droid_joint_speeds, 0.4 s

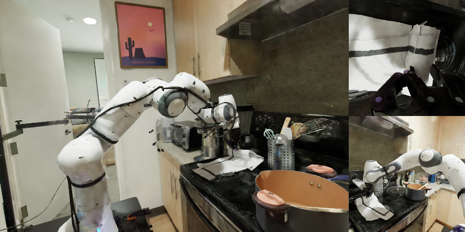R joints -17 46 33 -79 -35 131 111, 792 91 125, 26 1 -96, 96 5 26, 39. Camera 31 -665 461, 42 90 -10, 90 -43 -7

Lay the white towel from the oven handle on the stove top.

[-0.01, -0.01, 0.01, -0.01, 0.00, 0.00, 0.00, 0.10]
